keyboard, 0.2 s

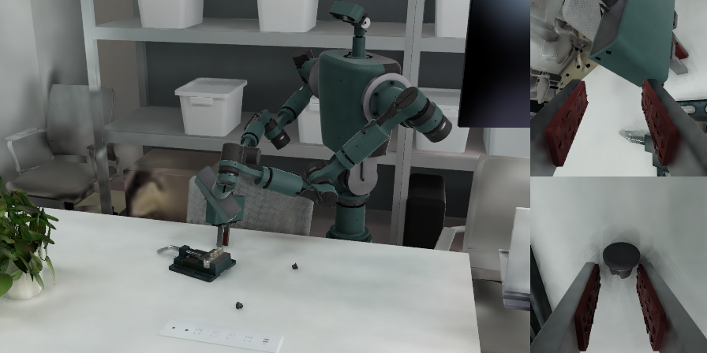R -132 853 1740, -9 97 -23, 52 24 82, 21. L -153 686 1656, -22 55 81, 61 72 -33, 31. Camera 870, 0 34 94, 100 0 0

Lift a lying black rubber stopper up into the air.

R> x21 L> x1
